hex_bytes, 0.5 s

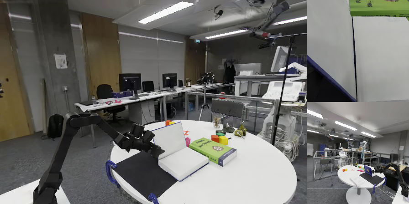R 14 440 807, 76 44 48, 54 -1 -84, 86. Camera 564, -1 20 98, 100 4 0

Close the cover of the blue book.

80280180581E7EA806029
